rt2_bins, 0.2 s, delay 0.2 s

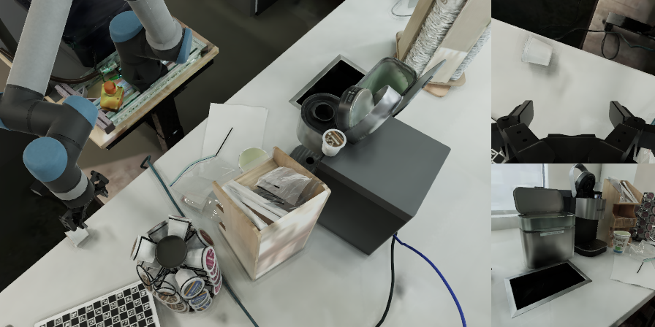R 409 -468 137, 0 0 -100, -29 96 0, 85. Camera 935 -486 1105, -30 35 -89, 75 66 1

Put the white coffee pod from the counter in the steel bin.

0 119 114 117 129 127 110 0
